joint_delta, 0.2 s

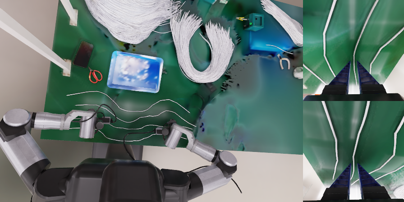R joints -26 -74 64 -129 -35 79 -119, 194 -346 13, 4 -20 -98, 98 18 0, 22. L joints -55 56 -85 -126 48 78 87, 203 183 12, 0 5 -100, -100 -3 0, 23. Camera 298 32 1126, 5 -19 -98, 10 -98 20

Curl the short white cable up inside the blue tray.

R502504502502504500501478 L501499499502499499500477
